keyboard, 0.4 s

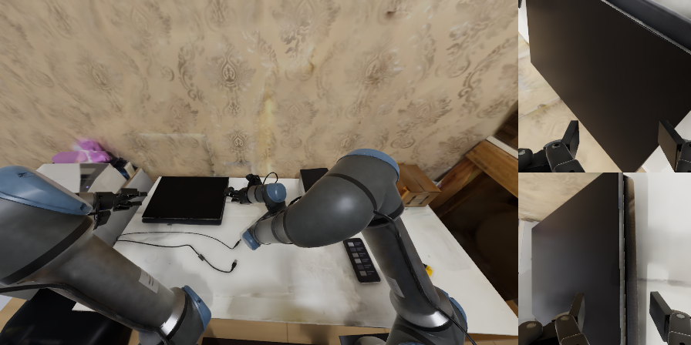R -180 678 523, -77 53 36, 59 81 6, 59. L -571 627 486, 58 62 53, -67 73 -13, 70. Camera 753, -3 70 72, 100 4 0

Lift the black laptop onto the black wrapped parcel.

L> a19 f41 w36 i9 e5 j2 x1
